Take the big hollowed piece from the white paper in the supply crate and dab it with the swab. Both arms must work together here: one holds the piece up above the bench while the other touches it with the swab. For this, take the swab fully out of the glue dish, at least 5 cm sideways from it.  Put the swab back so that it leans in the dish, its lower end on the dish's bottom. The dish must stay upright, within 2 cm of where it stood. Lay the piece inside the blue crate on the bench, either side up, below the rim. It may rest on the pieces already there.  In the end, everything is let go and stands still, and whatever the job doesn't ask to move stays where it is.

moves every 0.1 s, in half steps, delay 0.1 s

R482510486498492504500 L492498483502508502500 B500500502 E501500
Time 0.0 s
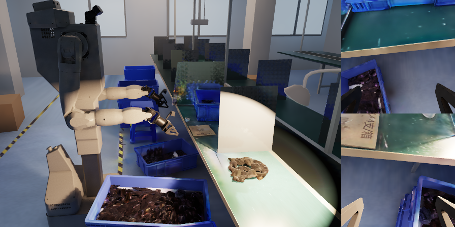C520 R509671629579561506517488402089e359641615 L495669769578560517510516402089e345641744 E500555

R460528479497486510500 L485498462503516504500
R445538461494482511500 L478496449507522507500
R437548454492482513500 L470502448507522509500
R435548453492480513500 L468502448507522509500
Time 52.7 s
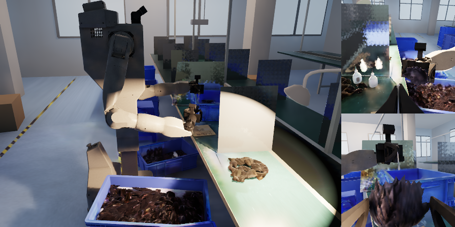C520 R542639658525470592597505475074e423632593 L552619694506494400400497495002e442637751 E500555

R543472558524498489500 L521476495484508498500e533490512
R534472551517500492500 L517478494488506498500e527490524
R530474550517500492500 L516482500492506497500
R536472551519500490500 L518482504490506499500
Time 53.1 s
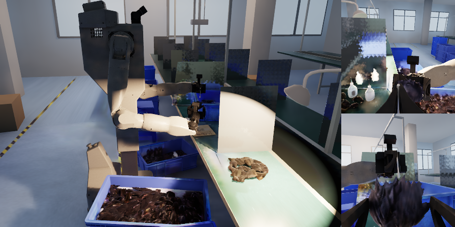C520 R548635667522457588597503477074e431636603 L554614692500484401400498500002e446636751 E500555

R541476556521500493500 L518480498486506498500
R532472551517498492500 L515480494490504499500e524490515
R525476542513498492500 L513482494490504499500e523490525
R524482533511500493500 L512490502494506497500
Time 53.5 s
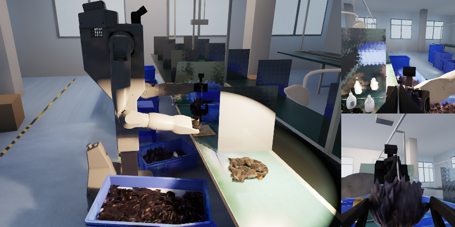C520 R553631676519446582598502479074e437638613 L556611692496475403400498504002e450635751 E500555

R525486527511502495500e526506546 L515492508494502499500
R521482527511500495500e523504541 L510488501496502499500
R514486528508500497500 L508488499496502499500e515492522
R514488520506500497500 L506490497496502499500e514490528
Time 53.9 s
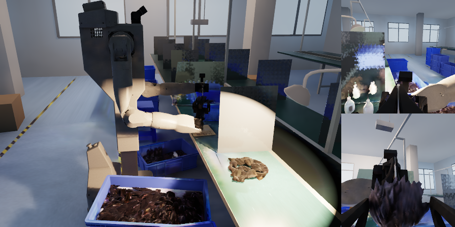C520 R557629680518440578598501479074e442639620 L558610692494472404400499506002e453633754 E500555

R512490516504500497500 L508496503500502498500
R512492514504500497500 L509496507498500498500
R510490515504500497500 L508494503
R510490517506500497500 L506492501496502499500e512492520
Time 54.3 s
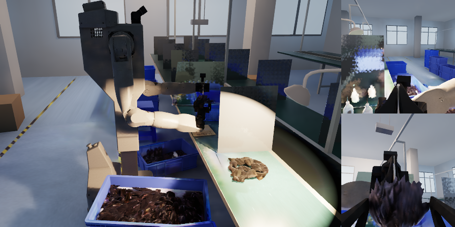C520 R559628683517438576598500479074e444639623 L559609692493470405400499508002e455632757 E500555

R506492513 L506494499e513490526
R505494507 L506498503
R503496504 L505500507
R504496503 L503500504
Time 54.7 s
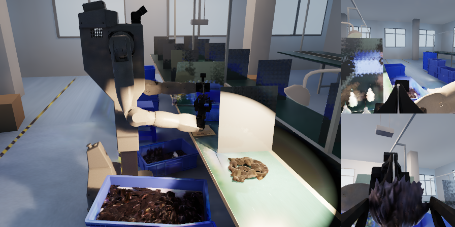C520 R560627684516436575598500479074e445639625 L559608691491468406400500509002e456631759 E500555

R502498502 L504498501
L504498503
hold
hold
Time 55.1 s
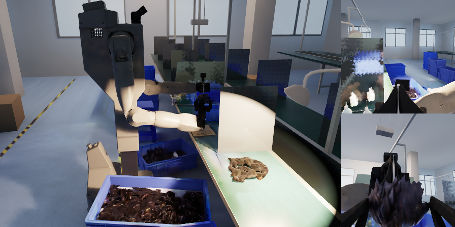C520 R560627685516436575598499479074e446639625 L559608691491468406400500509002e456631759 E500555

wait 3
L500506498500500500490
L499512494
L499514492
L497514490e502496514
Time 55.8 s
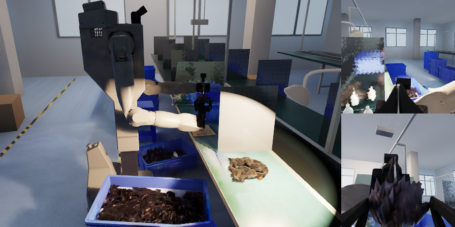C520 R560627685516436575598499479074e446639625 L560609692492468406400500508002e456631760 E500555

L497512492e502496518
L497510494
L500510500
L499512496
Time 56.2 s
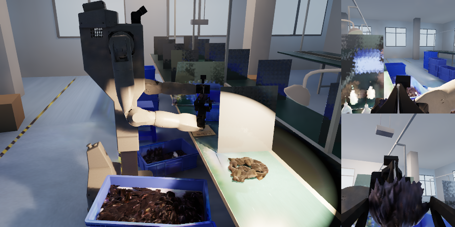C520 R560627685516436575598499479074e446639625 L559612690492468405400500509002e457631761 E500555

L499512492
L497510492e504496515
L497508492e504494517
L497508496
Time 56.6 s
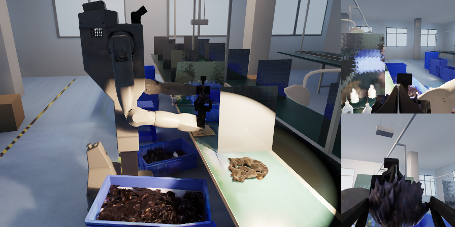C520 R560627685516436575598499479074e446639625 L559614689492468406400500508002e457631762 E500555

L502508502
L500508498
L499506496
L497504494e503496510
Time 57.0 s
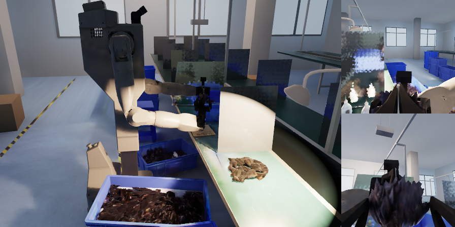C520 R560627685516436575598499479074e446639625 L559615689492468405400500508002e457630763 E500555

L497506494e504496513
L499508496
L499508496
L497508494
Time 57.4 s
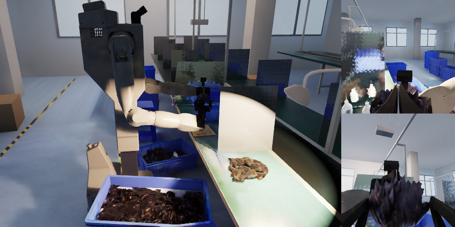C520 R560627685516435575598499479074e446639625 L560616689493468406400500508002e458630764 E500555

L495508491
L497508492
L497508492e503496508
L495510489e505496511
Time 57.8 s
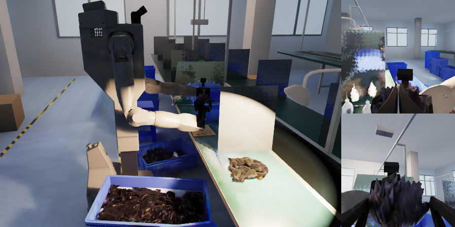C520 R560627685516435575598500479074e446639625 L560617689493468406400500507002e458630764 E500555

L500500500500500500498
L500500500
hold
L497502496
R503496496496500501500 L497492508508496501498
R505494491490502503500 L498484518516492502498
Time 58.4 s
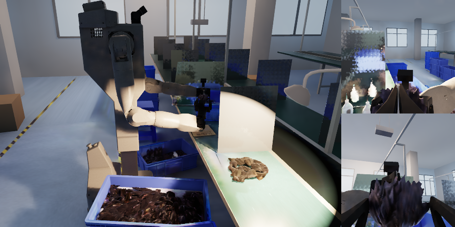C520 R560627685517436575598500478074e446639625 L560617688494468405400500507002e458629767 E500555

R508492485483502504500 L491480535528488502498
R511496475477502505500 L490480547534486502498
R512500469475502507500 L476502543536484503498
R510498469475502507500 L467528534536482505498
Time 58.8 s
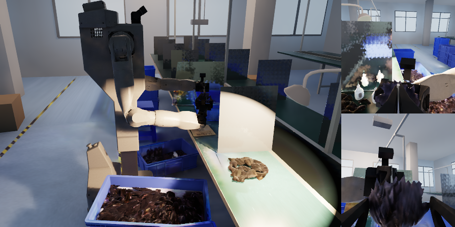C520 R562624684518445582598499478074e446638619 L561612694504487401400499497002e454627778 E500555

R512496471477502507500 L455552520535484507498
R512496473477502507500 L448564513537486507498
R514498474477504507500 L448562511536484505498
R515498476475504507500 L450558512536484505498
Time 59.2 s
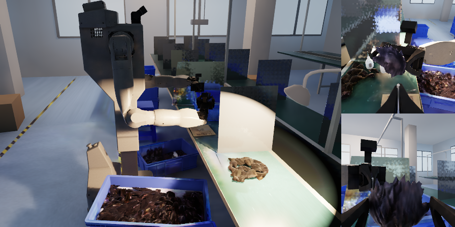C520 R564623680522460589597500476074e446636610 L555621699518512402402499482002e444626790 E500555

R517500478475502507500 L450560514535484507498
R517498478477502507500 L450560514535484507498
R521496481477504507500 L450556514536484505498
R522494485477504505500 L450560512536484505498
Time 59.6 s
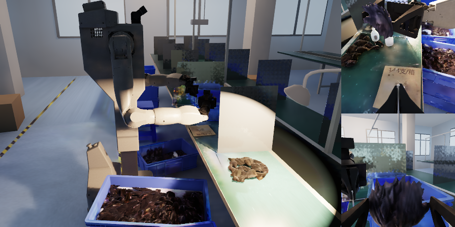C520 R567624676526476594597502474074e447634602 L547632702530537412405502469002e434624797 E500555

R524494487477502505500 L450558512535484507498
R526494489475502505500 L450558512535484507498
R528494489475502505500 L454556510534484504498
R528494489477502505500 L458554511534484504498
